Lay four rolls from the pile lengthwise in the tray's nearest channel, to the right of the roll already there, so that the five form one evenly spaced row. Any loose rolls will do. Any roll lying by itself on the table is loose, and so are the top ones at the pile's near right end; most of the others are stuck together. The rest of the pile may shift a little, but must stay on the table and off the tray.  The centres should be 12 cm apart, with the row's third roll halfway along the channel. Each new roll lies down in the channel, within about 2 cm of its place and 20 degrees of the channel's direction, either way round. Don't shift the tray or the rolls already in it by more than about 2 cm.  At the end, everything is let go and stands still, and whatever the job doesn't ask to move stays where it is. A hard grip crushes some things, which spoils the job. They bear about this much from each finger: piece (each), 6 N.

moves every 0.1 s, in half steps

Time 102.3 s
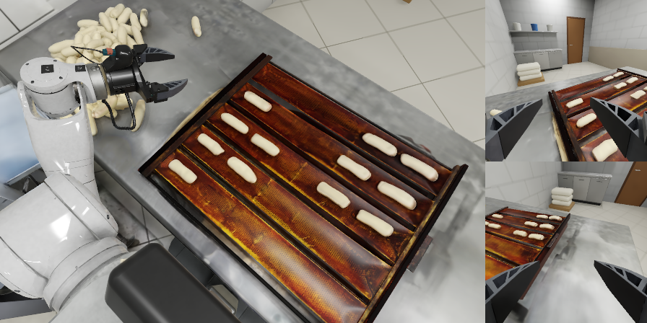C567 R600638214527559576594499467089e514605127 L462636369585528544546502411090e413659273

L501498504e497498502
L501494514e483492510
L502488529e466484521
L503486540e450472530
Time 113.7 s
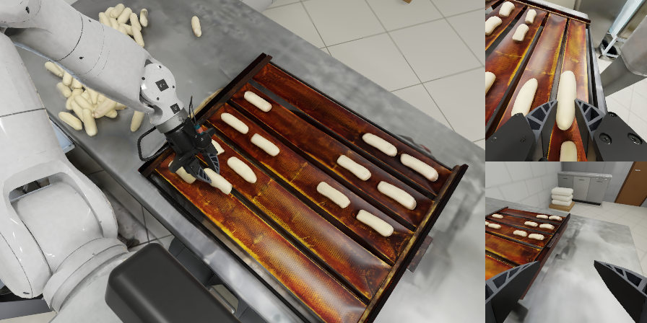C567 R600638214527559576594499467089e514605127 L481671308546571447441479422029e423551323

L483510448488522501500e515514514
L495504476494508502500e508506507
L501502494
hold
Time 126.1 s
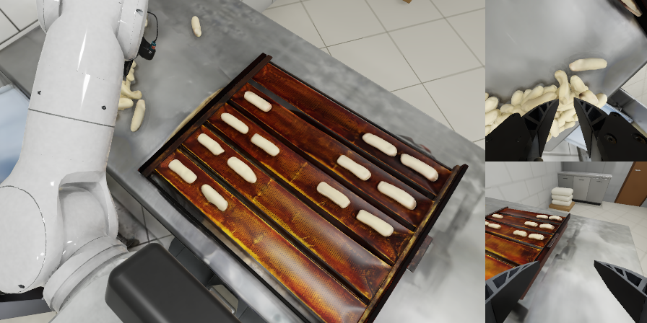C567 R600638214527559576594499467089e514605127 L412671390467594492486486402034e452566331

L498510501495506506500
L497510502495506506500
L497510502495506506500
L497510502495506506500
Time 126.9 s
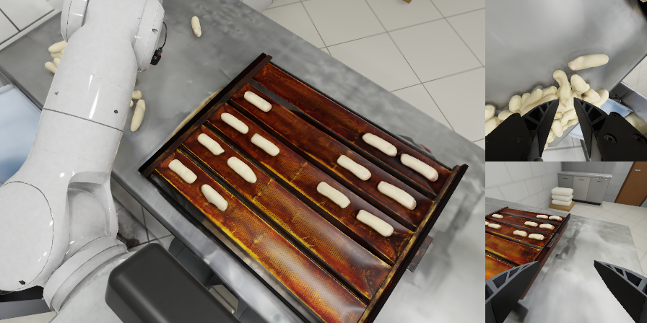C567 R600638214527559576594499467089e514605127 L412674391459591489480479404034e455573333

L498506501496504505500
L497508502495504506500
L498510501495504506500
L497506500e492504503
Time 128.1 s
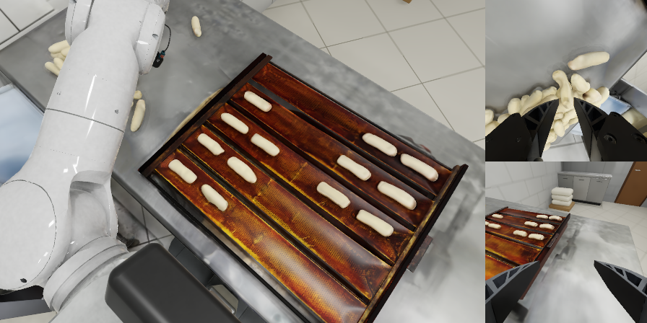C567 R600638214527559576594499467089e514605127 L411676391456589487479476405034e454576334

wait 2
L498504501
L497506500503498500500
L493514498503496500500
L494518495503494500500
L495516496
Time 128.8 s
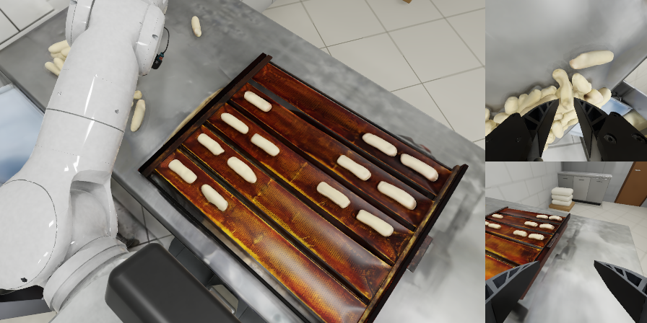C567 R600638214527559576594499467089e514605127 L410678391455589488481478404034e454577334

L496516495500496500500
L495518496e484504505
L495518496502496499500e481502505
L499514498
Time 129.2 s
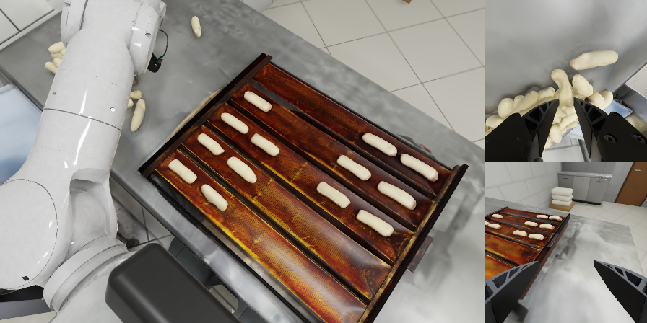C567 R600638214527559576594499467089e514605127 L408681391455589488484478404034e452578335

L499510498
L499510498
L498512497
L498512497
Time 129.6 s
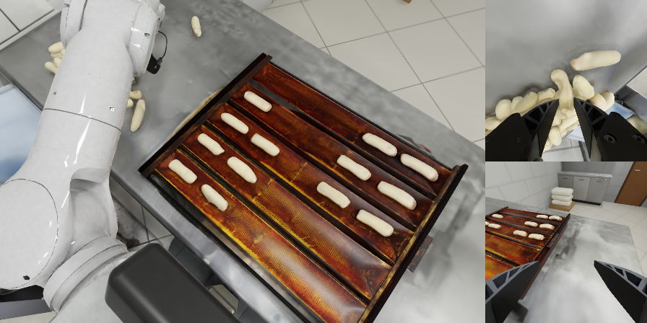C567 R600638214527559576594499467089e514605127 L407682390456589488484479404034e451578335

L498512497
L500508500e484500502
L499508498e482500503
L502508499
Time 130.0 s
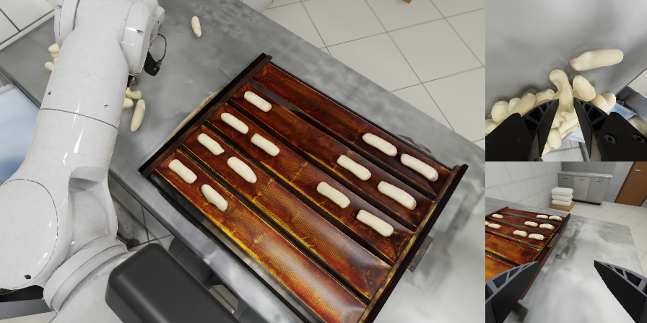C567 R600638214527559576594499467089e514605127 L407684390456589488484479404034e449579335

L500508500
L499510498
L499510498
L499510498
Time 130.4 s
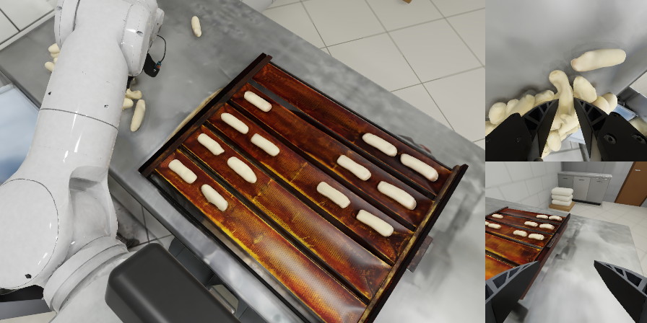C567 R600638214527559576594499467089e514605127 L406685390456589488484479404034e448579336

L497510500e484502502
L497510500e482502503
L502508499
L503504500500500500490
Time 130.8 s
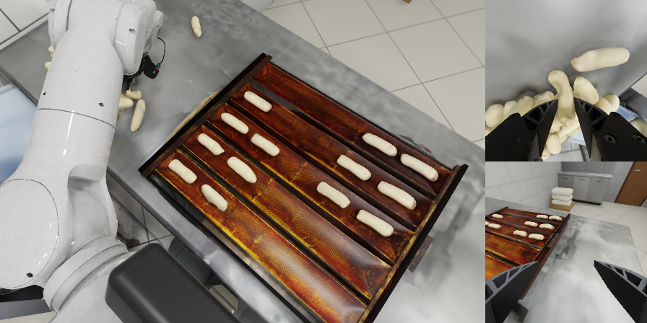C567 R600638214527559576594499467089e514605127 L405686390456589488484479404034e446580336

L503502500500500500490
L502502499500500500494
hold
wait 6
L506492501
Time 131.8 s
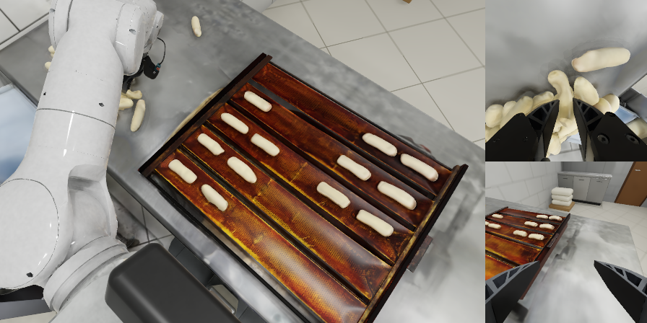C567 R600638214527559576594499467089e514605127 L406687390456589488484479404027e446579336

L508482501
L514460499499502498500
L519442495499502496500
L536432478496508488500
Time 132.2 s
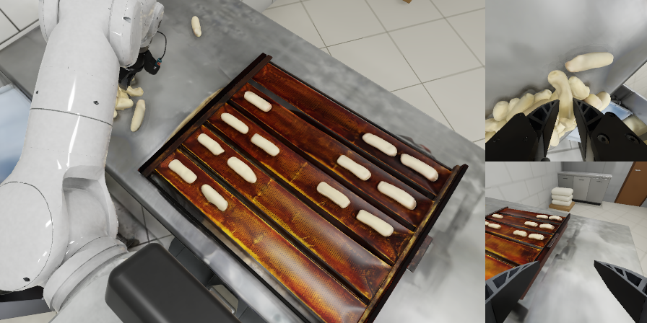C567 R600638214527559576594499467089e514605127 L409679387458590486482477404027e447572334

L547428459491514482500
L557428449489516476500
L560428444488516471500
L558432441488516471500
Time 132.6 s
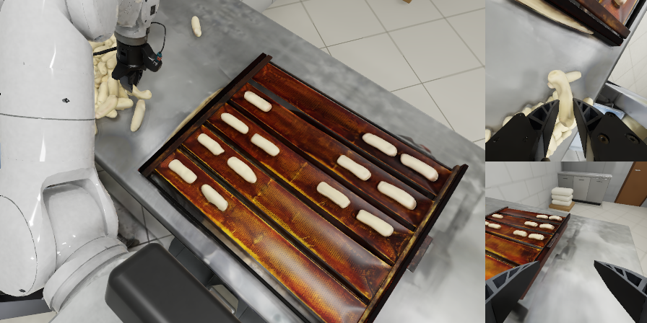C567 R600638214527559576594499467089e514605127 L421667375473594481466472410027e445555327

L555434443489516473500
L538452461494510482500
L523466477496506488500
L509484488498504494500
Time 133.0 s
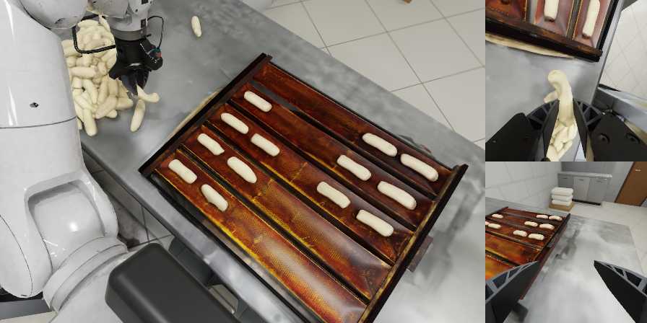C567 R600638214527559576594499467089e514605127 L429659368483596478456472415027e442546321

L500492500
L497496502
L497498502
L497498502
L497498502
L497498502
hold
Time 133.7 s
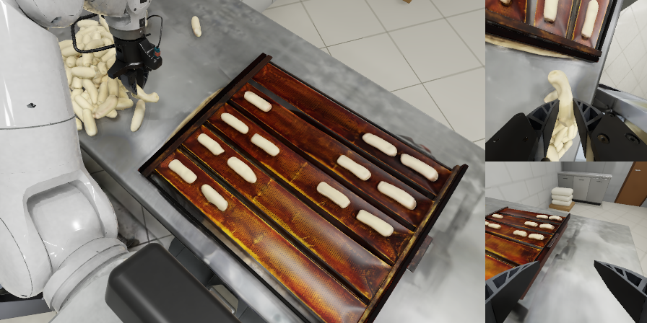C567 R600638214527559576594499467089e514605127 L428658367484596478456473415027e442545320

hold
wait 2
L519504495500502497500e506498498
L574516479498510487500e520494493
L647530446497520472500e538486484
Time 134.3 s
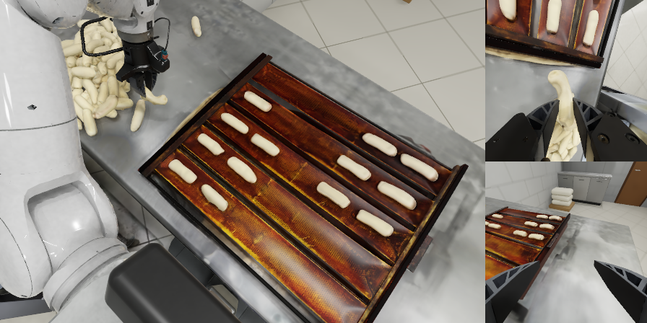C567 R600638214527559576594499467089e514605127 L439660365489597478450476417027e444544319

L700538403492526463500e557480472
L724536355487530460500e568478464
L721534312483530460500e575478456
L691528275478528464500e577480449
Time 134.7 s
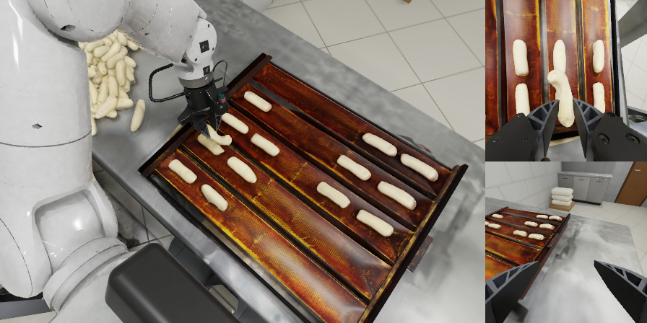C567 R600638214527559576594499467089e514605127 L483668334513594470430487430027e457540312

L643522258475524471500e574486446
L592516267475520481500e566490448
L547512294479516489500e557494452
L517508341484510495500e543498460
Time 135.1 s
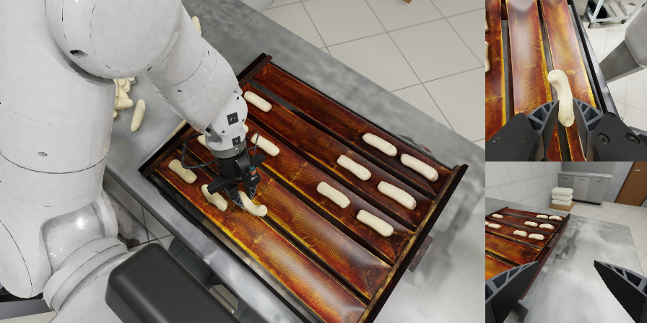C567 R600638214527559576594499467089e514605127 L501671291521586454420488441027e469538302

L501504402490506500500e526498475
L498500461e510500490
L501500492
hold
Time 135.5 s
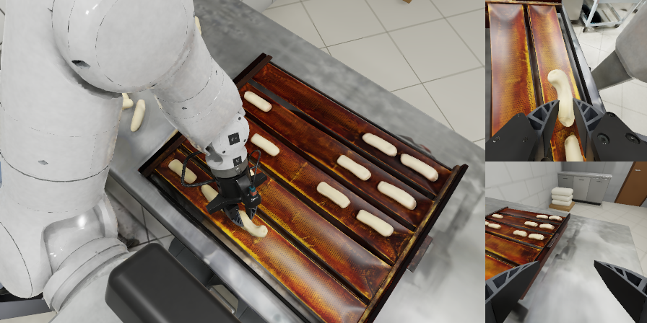C567 R600638214527559576594499467089e514605127 L501671283520585451419486443027e472538300

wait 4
L500504497
L499508498
L499516498
L497522500
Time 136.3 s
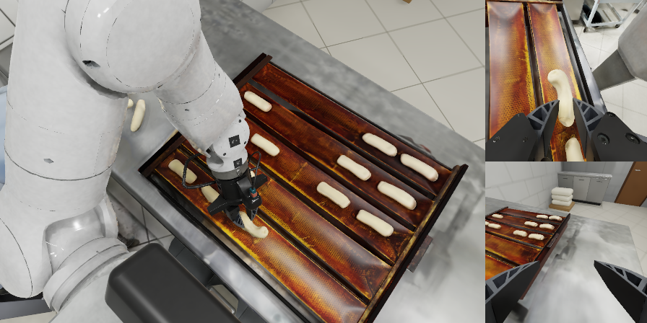C567 R600638214527559576594499467089e514605127 L501673283521585451419487443027e474540301

L497526500
L497528500
L497528500
L496528498
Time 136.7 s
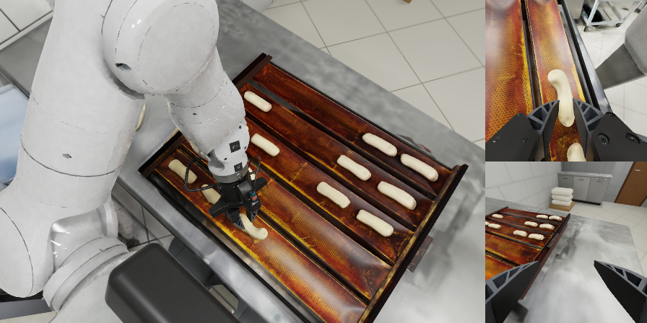C567 R600638214527559576594499467089e514605127 L501678283521585451419487443027e476543303

L496526498
L494526499
L496520501
L497514500
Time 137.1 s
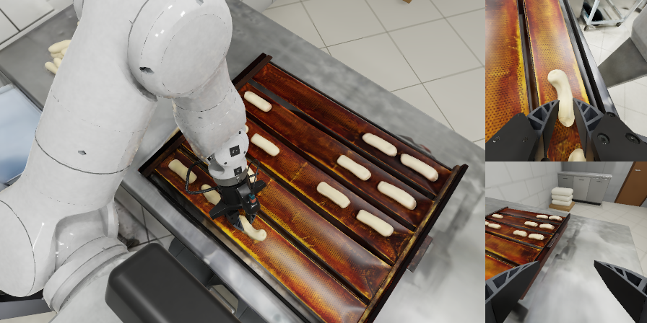C567 R600638214527559576594499467089e514605127 L501683283520585451419486443027e479548305

L498506501500500500512
L498504501500500500512
L498502501500500500508
hold
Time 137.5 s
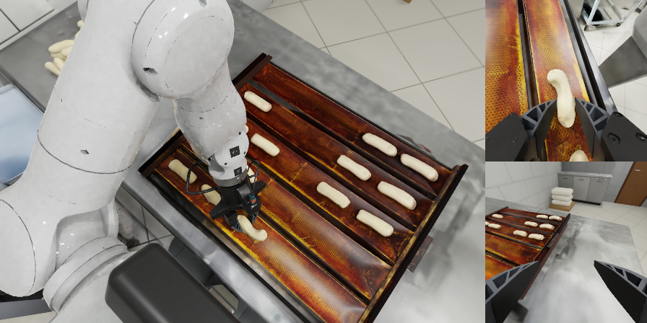C567 R600638214527559576594499467089e514605127 L501683283521585451419486443038e479548305

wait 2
L497494502
L496486505
L494466515
L491450524
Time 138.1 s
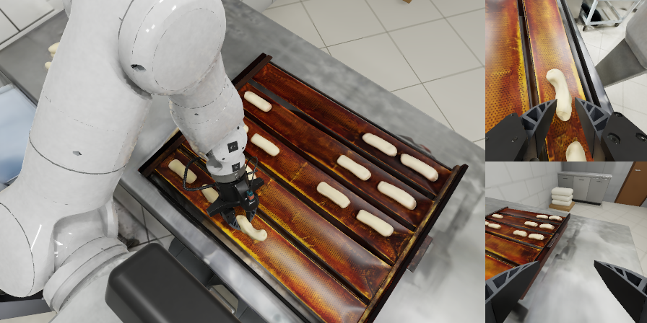C567 R600638214527559576594499467089e514605127 L499679284519585450419485443038e477545304

L484440542502498499507
L477436555502498499507
L473440563
L472446569
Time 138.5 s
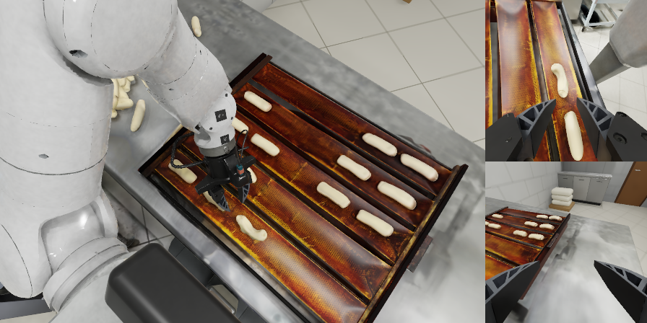C567 R600638214527559576594499467089e514605127 L493667294519585450419485443045e468537302

L480462553
L487474535
L494488515
L499494506
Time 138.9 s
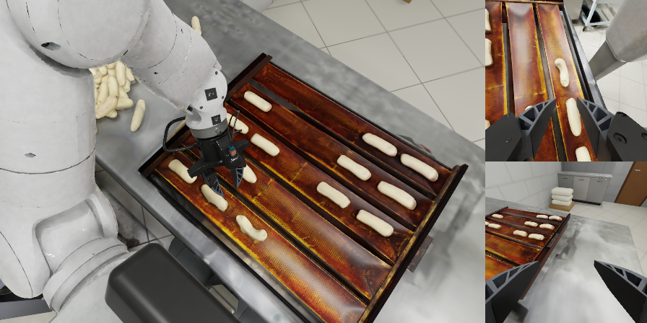C567 R600638214527559576594499467089e514605127 L491663300520585451419486443045e463535302

hold
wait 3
L502498516500494500500e493502508
L502498559504482499500e477504520
L498496620510464497500e457508533
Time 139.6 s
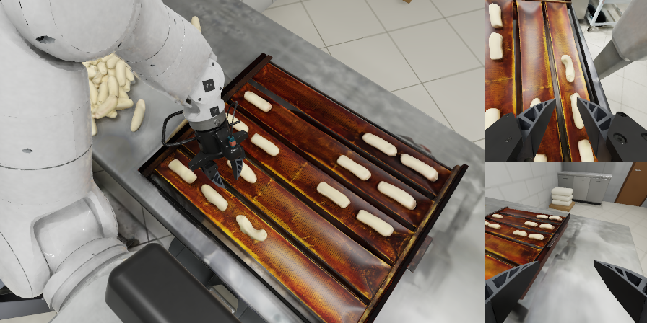C567 R600638214527559576594499467089e514605127 L491663305523585453422487438045e461535303

L478492670513448498500e437512546
L441492703513434500500e417520553
L392496718510422503500e402530557
L337506712506414505500e391542555
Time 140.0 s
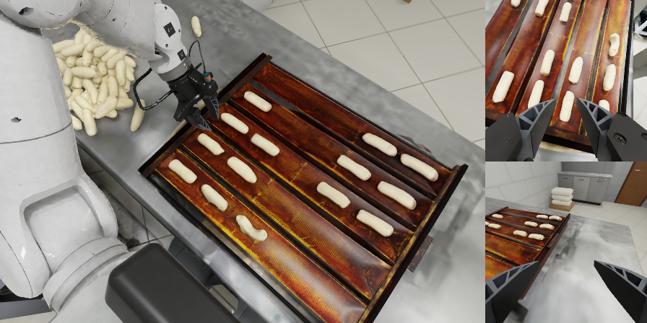C567 R600638214527559576594499467089e514605127 L475661350539589479464493407045e443540314

L289518685500410507500e386552549
L255532641493412510500e386562541
L239544593490416513500e390568531
L245550545487424512500e400568521
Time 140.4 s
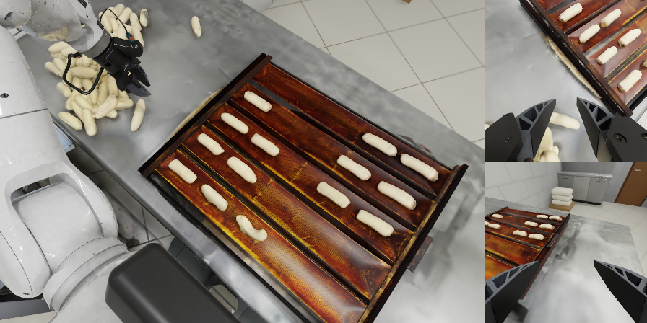C567 R600638214527559576594499467089e514605127 L433666375539592497518489402045e423550322

L270548509486434511500e413566511
L308544485487448510500e428558504
L359534476488462507500e447546500
L418522482492478503500e469530499
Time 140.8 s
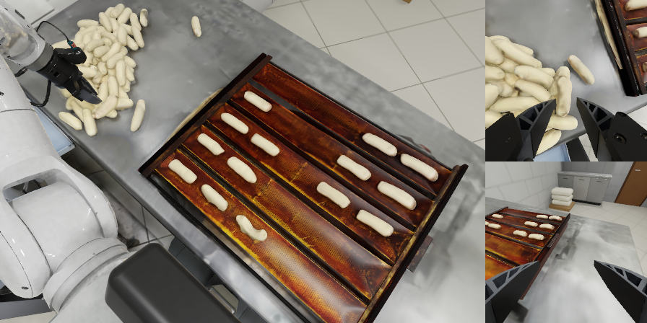C567 R600638214527559576594499467089e514605127 L392675373533594502556483419045e408561323

L467510493498492501500e487512500
L492502499
hold
hold
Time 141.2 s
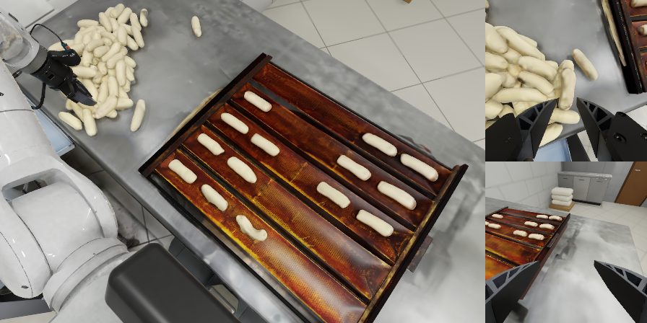C567 R600638214527559576594499467089e514605127 L390675373532595503557483420045e407563323

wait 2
L503504500
L503508500
L507516500500502500500
L509522498500504500500
L510526500
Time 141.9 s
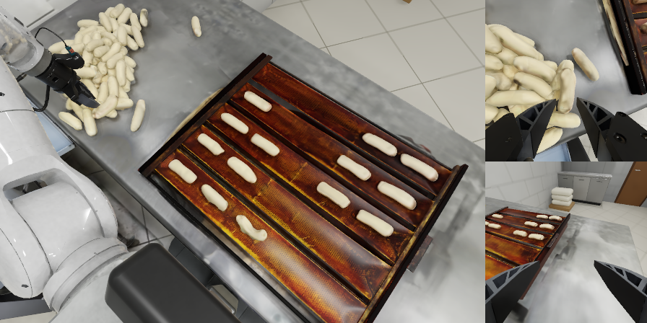C567 R600638214527559576594499467089e514605127 L391679373533594502556483419045e406564324

L510526500500504500500
L510526500
L510526500
L507526500
